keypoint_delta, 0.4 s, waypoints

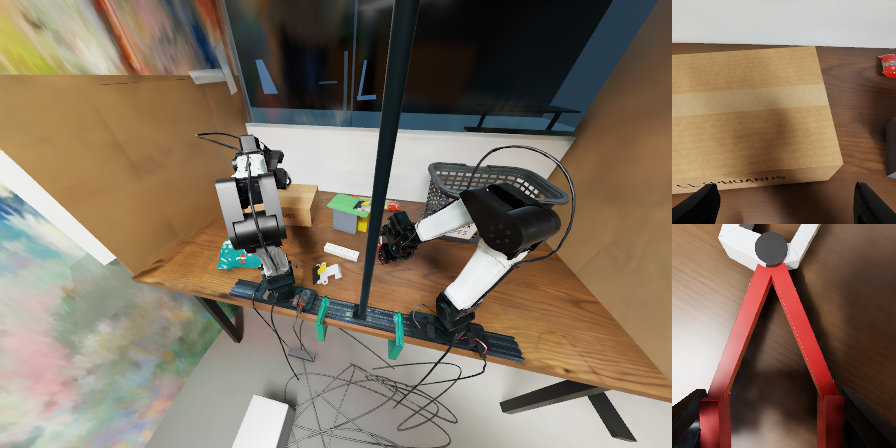R 215 596 525, -12 89 45, 96 -1 28, 68. L -217 344 691, 17 58 80, 98 0 -21, 69. Camera 621, 0 63 78, 100 0 0

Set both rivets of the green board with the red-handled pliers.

R500504499496501497504501500 L500500500505500499496500501
